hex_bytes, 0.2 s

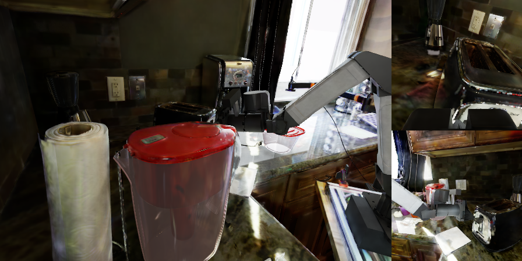R 59 283 695, -84 20 51, 47 -20 86, 0. Camera 401, 1 37 93, 100 -4 0

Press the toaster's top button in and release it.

7FB7DB803818806804FFF
